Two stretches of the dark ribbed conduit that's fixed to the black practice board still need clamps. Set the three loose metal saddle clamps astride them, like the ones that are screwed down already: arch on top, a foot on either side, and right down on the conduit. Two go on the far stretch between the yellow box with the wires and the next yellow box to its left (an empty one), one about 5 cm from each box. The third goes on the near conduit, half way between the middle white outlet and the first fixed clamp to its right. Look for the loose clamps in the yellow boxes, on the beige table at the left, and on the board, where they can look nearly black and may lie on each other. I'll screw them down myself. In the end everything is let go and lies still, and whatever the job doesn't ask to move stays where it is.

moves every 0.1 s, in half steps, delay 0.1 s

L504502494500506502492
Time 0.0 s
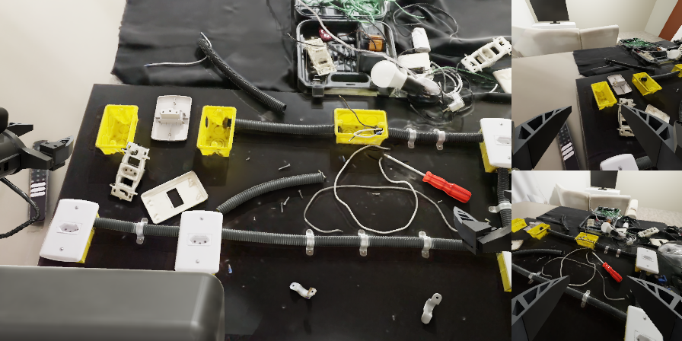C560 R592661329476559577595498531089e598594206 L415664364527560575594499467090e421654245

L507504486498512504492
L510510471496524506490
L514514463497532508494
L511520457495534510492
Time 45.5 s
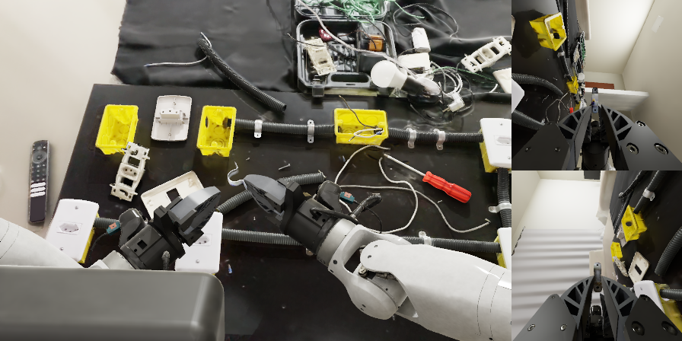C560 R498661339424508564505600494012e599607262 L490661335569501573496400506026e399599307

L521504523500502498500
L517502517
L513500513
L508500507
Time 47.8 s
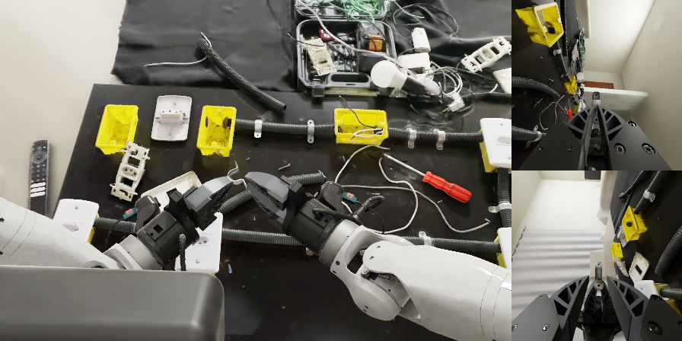C560 R500660338424507564505600495029e600606260 L494662340569501572495400506012e402598309

R560496468 L494508504499504518500
R562498472 L498504502499506518500
R565498478 L506506496497506520500
R569496484 L509506491498506524500
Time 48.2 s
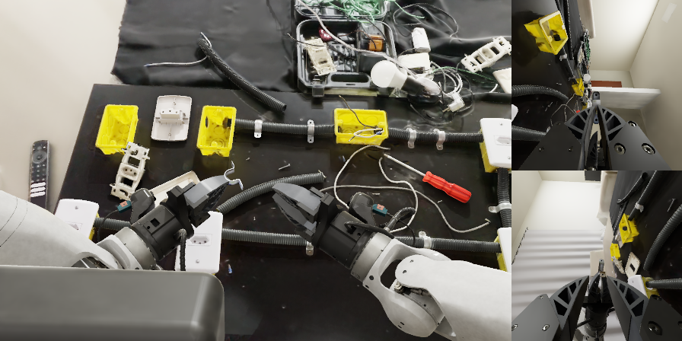C560 R511659332424507564505600495029e604600253 L493664341570511570508401508012e403593311

R575498489 L513506489498508524500e539448522
R575498489 L511506491498508526500e547444521
R575496489 L515506489500510528500
R572496491 L513506489500508524500
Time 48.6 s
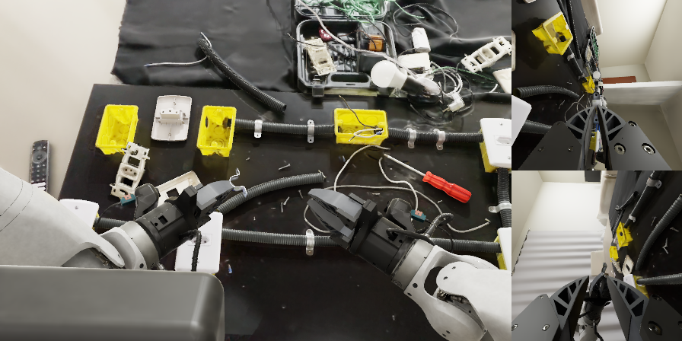C560 R525658329423507564504600494029e606594247 L495667339570525567526404509012e409583314

R562498492 L513510489498510530500
R552500493 L515514487496510536500
R528500496 L519508487496512538500
R510502499 L521508485496512538500e586424497
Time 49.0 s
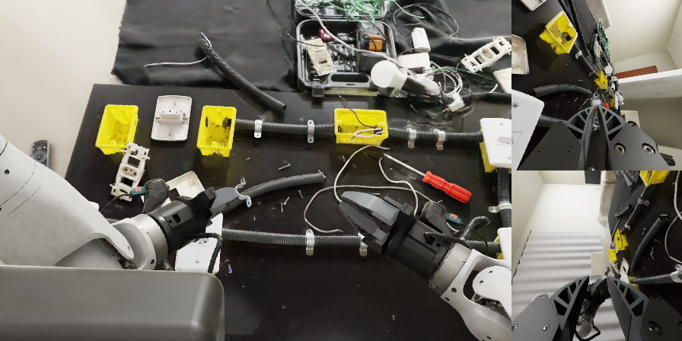C560 R537657328424507564505600494029e607591243 L497670337566544562549413510012e419572315

L519506487498514538500e596424490
L521508485498514538500
L519508487498512538500
L521510485496514538500
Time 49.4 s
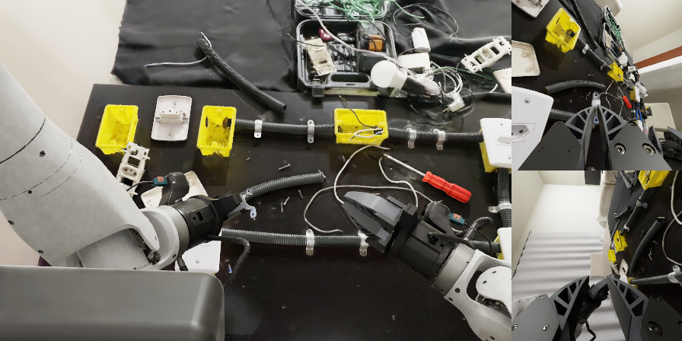C560 R537657328424508564505600494029e607590242 L500673334555563555571431508012e436559313

L519510487498514538500
L520506493500512538500
L519510491498512538500
L521508491498512538500
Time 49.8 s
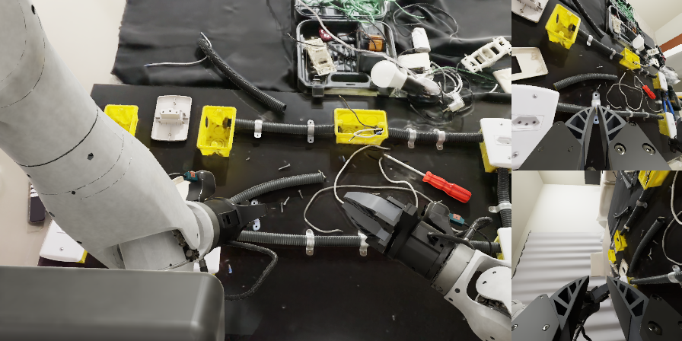C560 R537657328424508564505600494029e607590242 L502677331539578549589454504012e452549306

L519508491498512538500
L519510491498512536500e543498475
L520510493498512536500e533510486
L521514489496512536500
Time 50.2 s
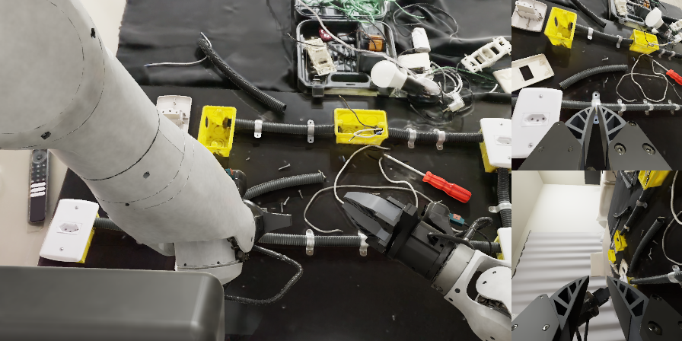C560 R537657328424508564505600494029e607590242 L505679329519588544598480497012e464547299

L520526495498510528500
L514532503501506516500e519540513
L504534504499504512500e498544528
L504528496496500506500
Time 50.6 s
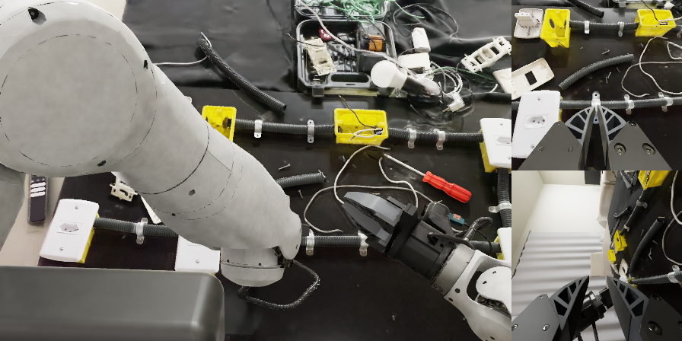C560 R537657328424508564505600494029e607590242 L507684329505590543600499491012e471551298

L504520500
L500518502e484528525
L498516504e476530530
L500518500
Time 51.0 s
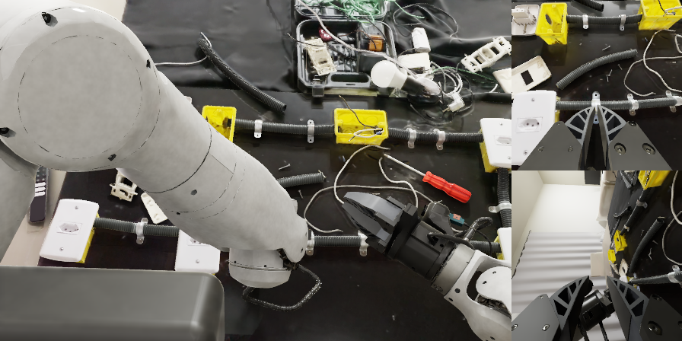C560 R537657328424508564505600494029e607590242 L508688329503590543600501491012e469557301

L500516500
L500512504
L500512502e489520515
L500510502e485520515
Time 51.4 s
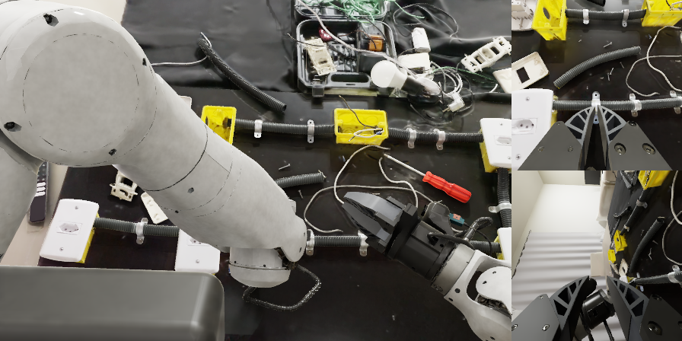C560 R537657328424508564505600494029e607590242 L508690329503591542600500491012e468560304

L500508498
hold
hold
hold
